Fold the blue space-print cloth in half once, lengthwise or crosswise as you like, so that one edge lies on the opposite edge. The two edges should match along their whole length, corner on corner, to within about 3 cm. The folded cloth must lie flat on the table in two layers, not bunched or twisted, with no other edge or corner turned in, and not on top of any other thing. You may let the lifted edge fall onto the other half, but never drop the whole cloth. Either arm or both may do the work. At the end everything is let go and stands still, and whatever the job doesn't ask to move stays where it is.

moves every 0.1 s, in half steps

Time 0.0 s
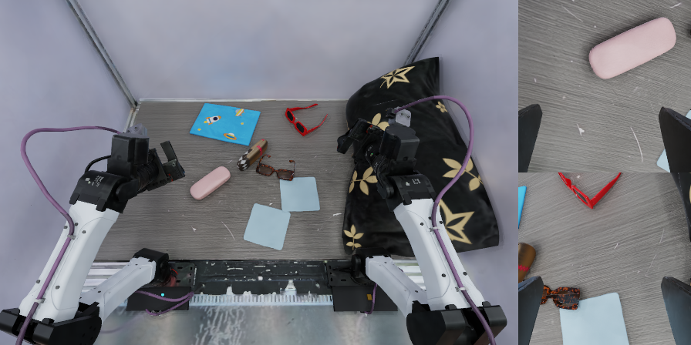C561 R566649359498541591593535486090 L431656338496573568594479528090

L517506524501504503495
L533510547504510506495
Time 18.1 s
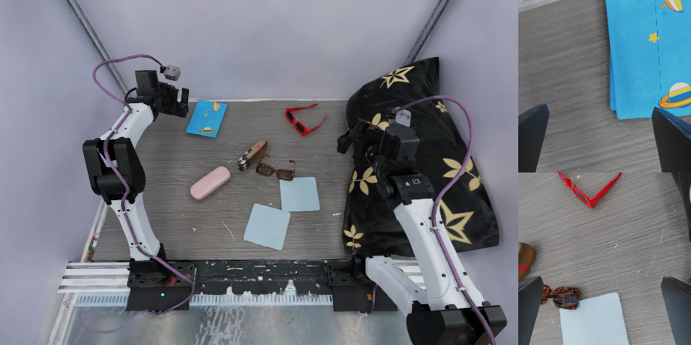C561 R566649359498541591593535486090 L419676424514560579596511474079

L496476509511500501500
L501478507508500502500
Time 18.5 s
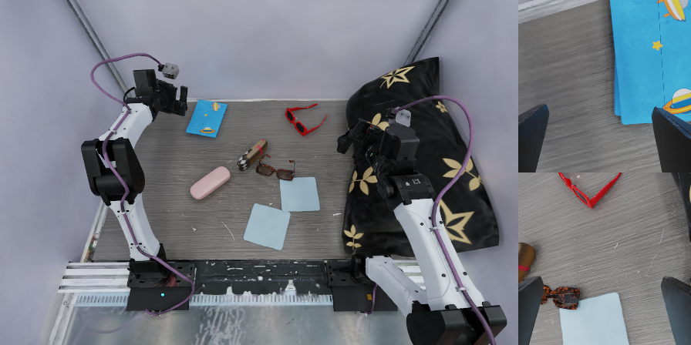C561 R566649359498541591593535486090 L419674425514557581596512475079

L502494501
hold
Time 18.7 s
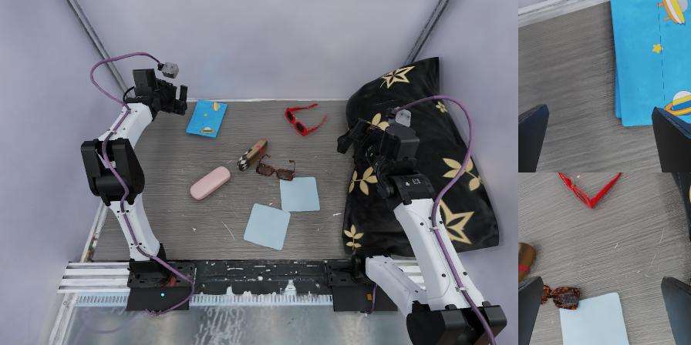C561 R566649359498541591593535486090 L419673425514556582596512475079

hold
hold
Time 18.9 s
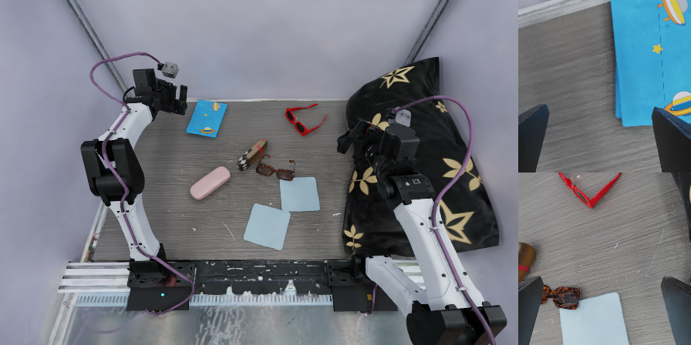C561 R566649359498541591593535486090 L419673425514556582596512475079

hold
hold
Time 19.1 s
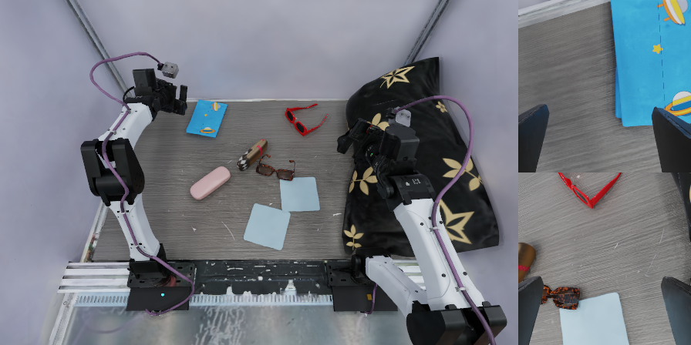C561 R566649359498541591593535486090 L419673425514556582596512475079

hold
hold
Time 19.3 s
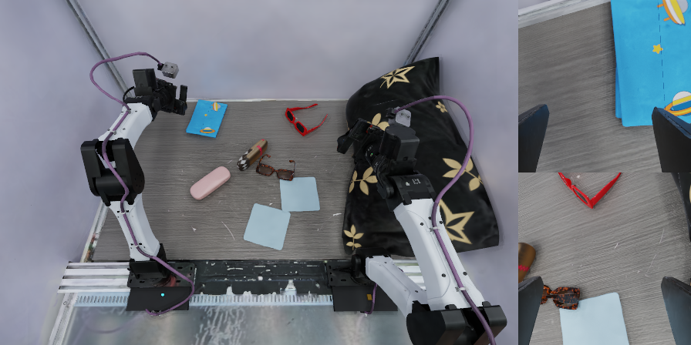C561 R566649359498541591593535486090 L419673425514556582596512475079

hold
hold
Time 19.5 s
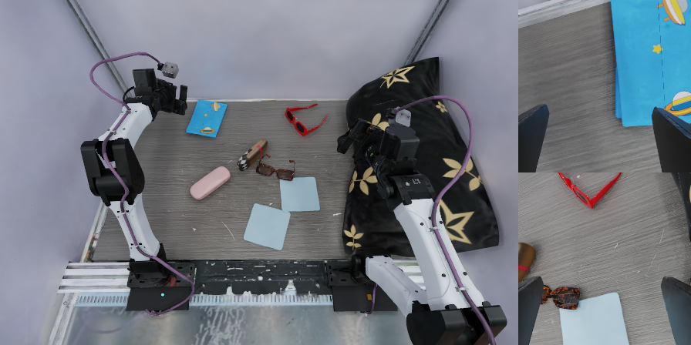C561 R566649359498541591593535486090 L419673425514556582596512475079

hold
hold
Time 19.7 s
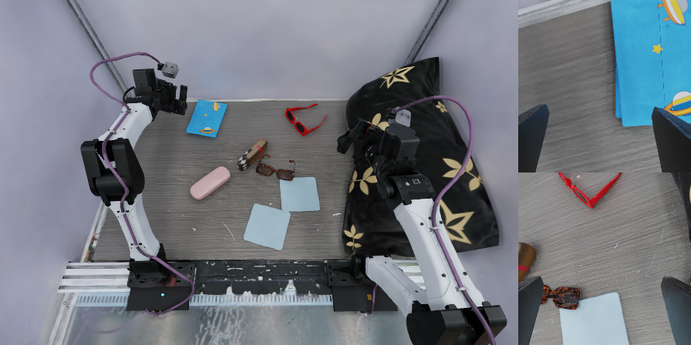C561 R566649359498541591593535486090 L419673425514556582596512475079

hold
hold
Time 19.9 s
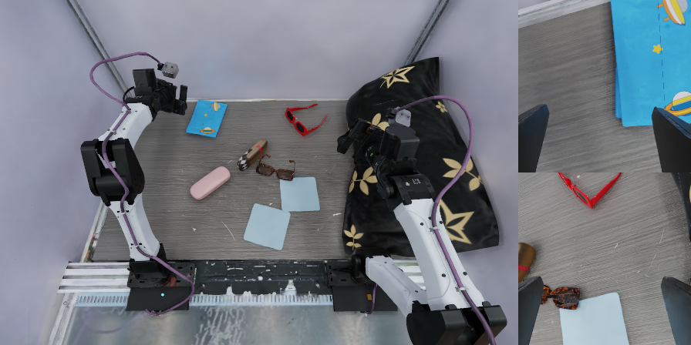C561 R566649359498541591593535486090 L419673425514556582596512475079

done
